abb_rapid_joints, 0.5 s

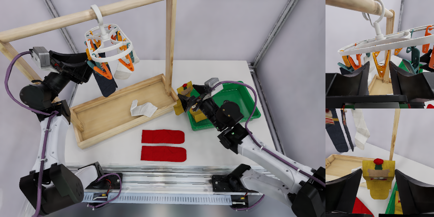R joints 37 59 35 31 0 1, 302 -78 300, 80 59 12, 60 -80 -1, 74. L joints 20 65 53 55 58 -39, 320 266 453, 66 -65 38, -70 -71 2, 41. Camera -121 8 864, 51 2 -86, 2 -100 -1
T_ROB_R: MoveAbsJ [36.9,59.4,34.7,30.9,0.3,0.6], vmax, fine, tool0;
T_ROB_R: g_MoveTo 73.8;
T_ROB_L: MoveAbsJ [20.3,65.3,52.5,55.5,57.5,-39.3], vmax, fine, tool0;
T_ROB_L: g_MoveTo 41.0;

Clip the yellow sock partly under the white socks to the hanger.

T_ROB_R: MoveAbsJ [51.6,73.4,36.1,54.3,11.4,-2.9], vmax, fine, tool0;
T_ROB_R: g_MoveTo 69.0;
T_ROB_L: MoveAbsJ [19.3,65.6,53.8,53.2,56.8,-37.9], vmax, fine, tool0;
T_ROB_L: g_MoveTo 41.4;
